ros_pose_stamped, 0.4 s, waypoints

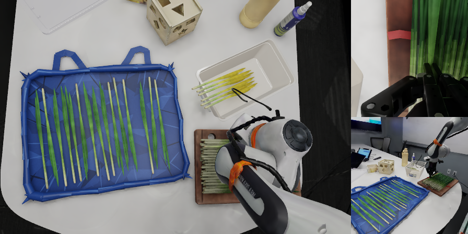R 472 -133 66, -1 -2 -100, -100 0 1, 6. Camera 435 198 853, 17 -15 -97, -1 -99 15
pose: {position: {x: 0.4720, y: -0.1333, z: 0.0661}, orientation: {x: 0.708, y: -0.706, z: 0.001, w: 0.010}}
gripper: {position: 0.0062}

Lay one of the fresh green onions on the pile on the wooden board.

pose: {position: {x: 0.4731, y: -0.1323, z: 0.0701}, orientation: {x: 0.707, y: -0.707, z: 0.001, w: 0.001}}
gripper: {position: 0.0004}
